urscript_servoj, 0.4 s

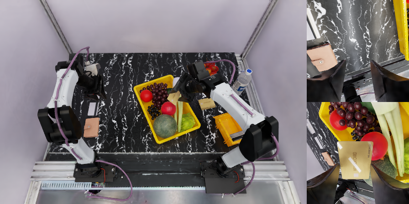R joints 26 87 76 -44 -8 59, 315 -86 197, 44 38 -81, -36 -76 -55, 53. L joints 7 97 89 -71 22 7, 319 287 174, 21 -34 -92, -7 -94 33, 44. Camera -172 14 963, 50 1 -86, 0 -100 -1
servoj([0.4620, 1.5219, 1.3305, -0.7755, -0.1462, 1.0212]) # right
rq_move(102) # right
servoj([0.1136, 1.7000, 1.5505, -1.2371, 0.3771, 0.1169]) # left
rq_move(129) # left

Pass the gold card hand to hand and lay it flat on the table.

servoj([0.6275, 1.6982, 1.3816, -0.4885, -0.1953, 1.1058]) # right
rq_move(120) # right
servoj([0.0888, 1.6572, 1.5220, -1.2962, 0.6006, 0.1111]) # left
rq_move(155) # left
